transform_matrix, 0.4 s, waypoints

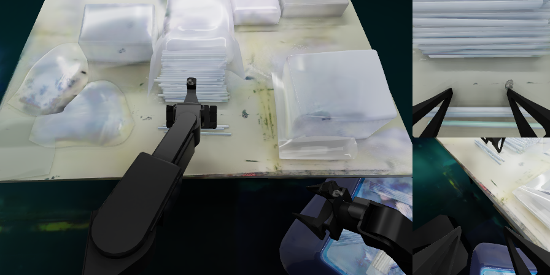R 436 -133 678, 42 58 -70, 80 -59 -1, 77. L 714 150 624, 47 -1 -88, -3 -100 0, 100. Camera 331 123 1280, 43 -2 -90, -2 -100 2
right matrix: 0.423 0.804 0.418 0.436 0.558 -0.595 0.578 -0.133 0.713 -0.011 -0.701 0.678; gripper: 0.077
left matrix: 0.884 -0.027 0.468 0.714 -0.023 -1.000 -0.015 0.150 0.468 0.002 -0.884 0.624; gripper: 0.100

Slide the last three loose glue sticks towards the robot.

right matrix: 0.237 0.938 0.251 0.501 0.632 -0.346 0.694 -0.067 0.738 -0.006 -0.675 0.698; gripper: 0.078
left matrix: 0.929 -0.027 0.369 0.698 -0.024 -1.000 -0.012 0.154 0.369 0.003 -0.929 0.613
